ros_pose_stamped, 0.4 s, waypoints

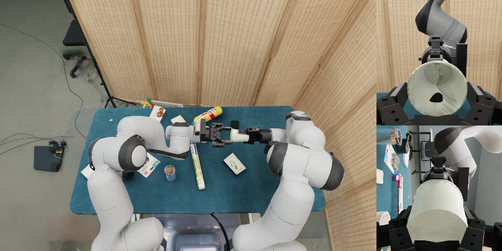R 524 -205 249, 1 100 0, 1 0 100, 54. L 521 -156 250, 0 -100 0, -100 0 0, 71. Camera -84 22 1249, 55 4 -83, 5 -100 -1
right_pose: {position: {x: 0.5241, y: -0.2047, z: 0.2490}, orientation: {x: 0.006, y: 0.708, z: 0.706, w: 0.002}}
right_gripper: {position: 0.0543}
left_pose: {position: {x: 0.5214, y: -0.1561, z: 0.2498}, orientation: {x: 0.500, y: -0.499, z: 0.499, w: 0.502}}
left_gripper: {position: 0.0712}

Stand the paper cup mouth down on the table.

right_pose: {position: {x: 0.5215, y: -0.1955, z: 0.2518}, orientation: {x: 0.001, y: 0.708, z: 0.707, w: 0.002}}
right_gripper: {position: 0.0540}
left_pose: {position: {x: 0.5211, y: -0.1571, z: 0.2499}, orientation: {x: 0.501, y: -0.499, z: 0.499, w: 0.502}}
left_gripper: {position: 0.0710}
